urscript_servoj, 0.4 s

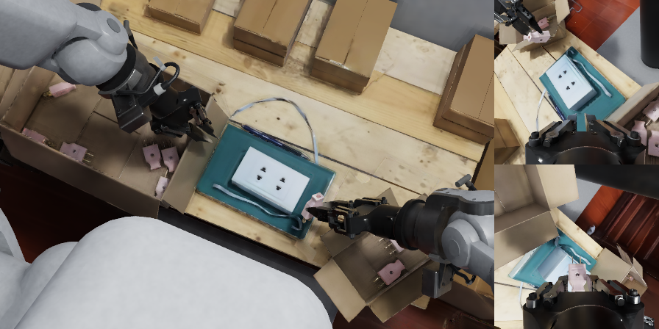R joints 43 28 -121 115 -83 14 19, 280 -100 127, -3 70 -72, -61 55 57, 27. L joints 124 49 -47 -117 -19 -12 7, 320 102 127, 0 -55 -84, -70 60 -39, 11. Camera 95 -55 1256, 18 8 -98, 39 -92 0
servoj([0.7488, 0.4917, -2.1178, 2.0111, -1.4414, 0.2370, 0.3371]) # right
rq_move(178) # right
servoj([2.1662, 0.8584, -0.8211, -2.0349, -0.3303, -0.2159, 0.1138]) # left
rq_move(222) # left

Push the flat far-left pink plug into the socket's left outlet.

servoj([0.9034, 0.3721, -2.2109, 1.9738, -0.8567, 0.6222, 0.0624]) # right
rq_move(255) # right
servoj([1.9991, 0.8521, -0.6624, -2.0786, 0.3813, -0.2198, 0.0375]) # left
rq_move(230) # left
